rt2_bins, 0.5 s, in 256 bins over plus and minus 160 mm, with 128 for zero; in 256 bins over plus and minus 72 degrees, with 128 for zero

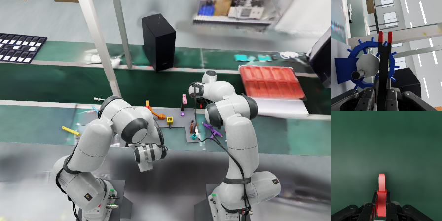R 684 -270 -6, 0 0 -100, 6 -100 0, 16. L 461 211 108, 94 32 6, 1 -21 98, 16. Camera -132 6 1185, 53 0 -85, 4 -100 2

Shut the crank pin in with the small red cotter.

0 128 128 128 128 128 128 255 128 128 128 128 128 128 255
